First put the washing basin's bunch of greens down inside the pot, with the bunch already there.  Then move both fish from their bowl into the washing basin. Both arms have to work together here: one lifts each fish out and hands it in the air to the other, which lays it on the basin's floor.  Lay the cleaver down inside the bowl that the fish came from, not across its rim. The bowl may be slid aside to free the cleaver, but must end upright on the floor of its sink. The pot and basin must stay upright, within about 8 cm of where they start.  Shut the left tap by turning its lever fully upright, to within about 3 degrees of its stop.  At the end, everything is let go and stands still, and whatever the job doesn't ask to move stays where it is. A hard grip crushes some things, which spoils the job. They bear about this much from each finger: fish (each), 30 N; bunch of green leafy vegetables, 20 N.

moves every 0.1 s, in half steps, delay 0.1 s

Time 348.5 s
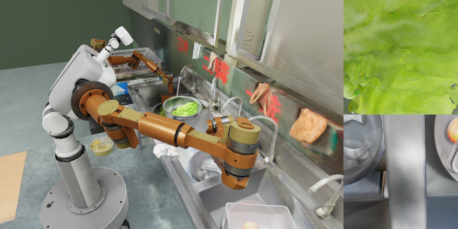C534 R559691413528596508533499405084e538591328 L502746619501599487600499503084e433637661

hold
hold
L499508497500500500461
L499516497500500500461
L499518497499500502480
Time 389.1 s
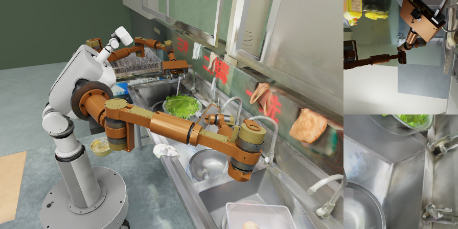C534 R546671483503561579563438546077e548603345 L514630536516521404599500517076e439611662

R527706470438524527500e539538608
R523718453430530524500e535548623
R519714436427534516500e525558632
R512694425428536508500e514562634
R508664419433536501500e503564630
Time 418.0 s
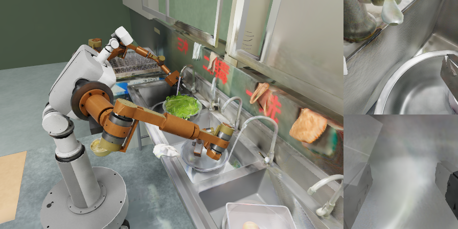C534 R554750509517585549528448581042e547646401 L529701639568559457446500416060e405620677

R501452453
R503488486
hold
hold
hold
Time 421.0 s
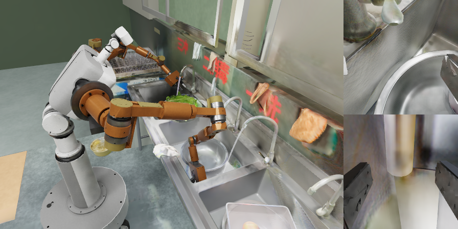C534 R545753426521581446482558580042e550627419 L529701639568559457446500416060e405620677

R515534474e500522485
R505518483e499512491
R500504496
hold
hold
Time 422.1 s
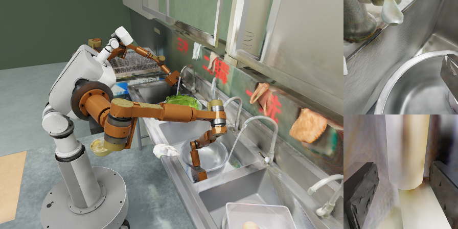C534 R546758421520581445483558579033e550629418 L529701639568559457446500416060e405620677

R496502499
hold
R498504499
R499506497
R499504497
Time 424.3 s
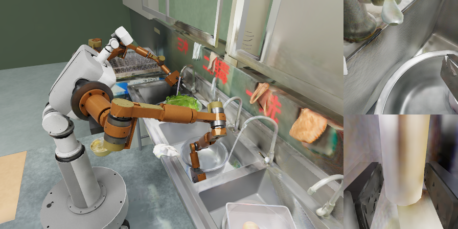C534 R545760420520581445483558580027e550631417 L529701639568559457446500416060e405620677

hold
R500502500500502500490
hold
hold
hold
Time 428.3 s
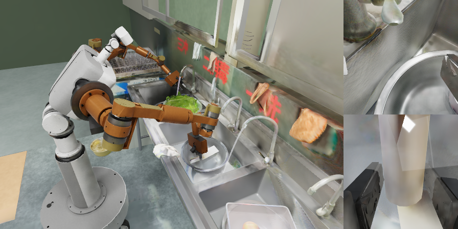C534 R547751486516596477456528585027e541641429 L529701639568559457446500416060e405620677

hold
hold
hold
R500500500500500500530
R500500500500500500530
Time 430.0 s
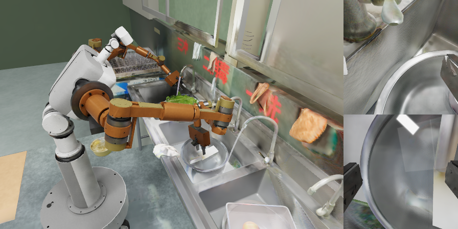C534 R548721472516596477456528585056e552623412 L529701639568559457446500416060e405620677

R512424436
R510436446
R505464470
R503490493
hold
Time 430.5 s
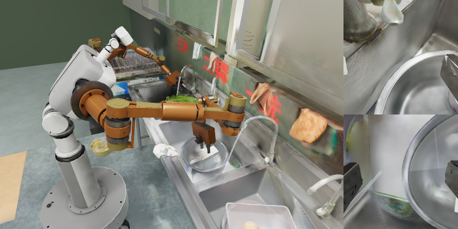C534 R550707461517596477456528585056e556613399 L529701639568559457446500416060e405620677

hold
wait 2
L500500500500500500460
L500500500500500500460
L500500500500500500460
L500500500500500500476
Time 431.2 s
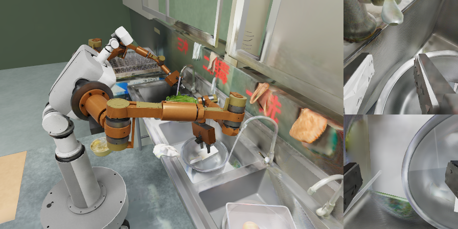C534 R550707461516596477456528585056e556613400 L529701639568559457446500416006e405620677

L500500500500500500494
hold
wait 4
L510506497
L518510492
L522514487
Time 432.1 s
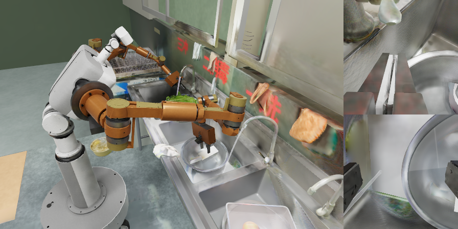C534 R550707461516596477456528585056e556613400 L530702638568559456446500416000e406620677

L524514488498500499500
L520514487
L515494489
L513474490e502496501
L514458493e497490503
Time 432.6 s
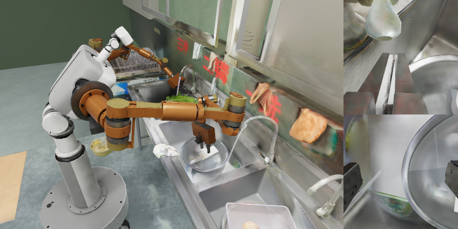C534 R550707461516596477456528585056e556613400 L535702636568559456447499415000e412621675

L512454492
L522454487
L533456483
L521474489
L508490497
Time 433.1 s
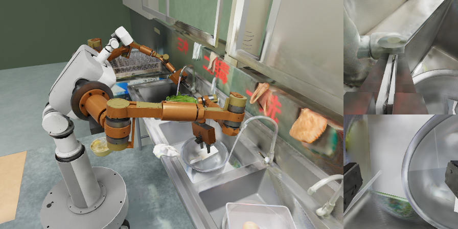C534 R550707461516596477456528585056e556613400 L540693633568559456446499416000e413618675

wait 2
L501500498
L503500497
L505500498
L505500498
L503500497
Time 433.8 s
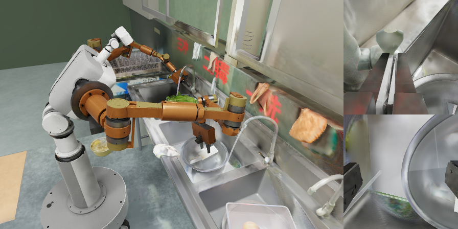C534 R550707461516596477456528585056e556613400 L541692632568559456446499416000e414618675

L503500497
L505500498
hold
L503500499
L503500499
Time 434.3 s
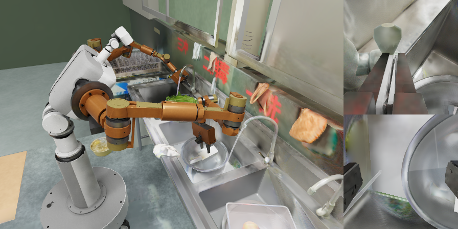C534 R550707461516596477456528585056e556613400 L541692632568559456446499416000e415618674

L505500498
L505500498
L503500497
L503500497
L506500496
L503500499
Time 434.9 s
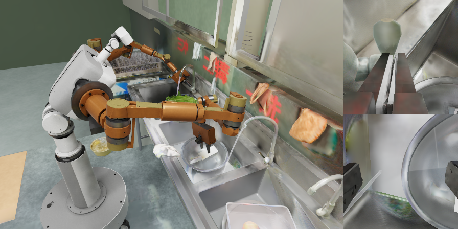C534 R550707461516596477456528585056e556613400 L542692631568559456446499416000e416617674

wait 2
L497500501
L497498501
hold
L486484507500500500540
L473470515500500500540
L460452525500500500524
L450440528
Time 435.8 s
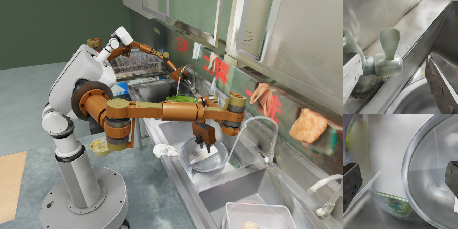C534 R550707461516596477456528585056e556613400 L538686634568559456446499416041e410615676

L446436533
L444436532
L452444528
L461454523
L479474511
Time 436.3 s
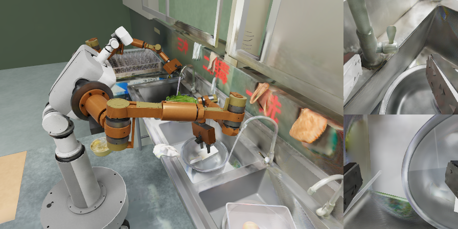C534 R550707461516596477456528585056e556613400 L524672641567559456446499416040e395612680

L496492505
hold
hold
hold
hold
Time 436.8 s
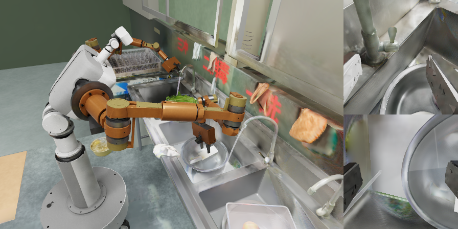C534 R550707461516596477456528585056e556613400 L523671642568559456446499416040e392612681

hold
hold
hold
hold
hold
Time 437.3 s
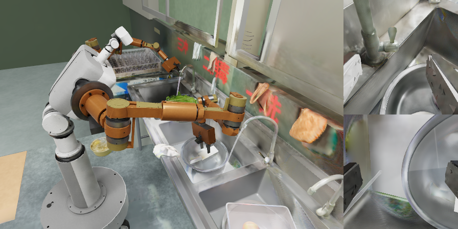C534 R550707461516596477456528585056e556613400 L523671641568559456446499416040e392612681

hold
hold
hold
hold
hold
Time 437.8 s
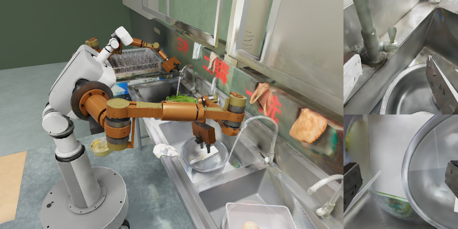C534 R550707461516596477456528585056e556613400 L524671641568559456446499416040e392612681

done
